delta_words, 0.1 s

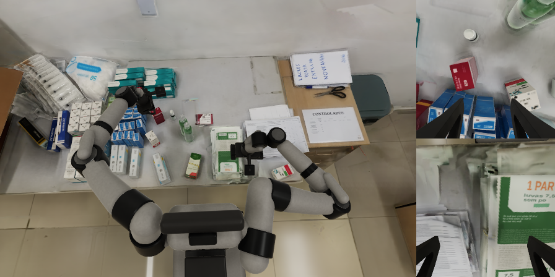R 155 1015 358, -1 100 1, -100 -1 -1, 89. L -269 961 577, 25 96 8, 31 0 -95, 47. Camera 1161, -1 91 40, 100 1 0

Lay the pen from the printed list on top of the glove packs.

L left 35 up 37 near 26 ccw 1 open 2
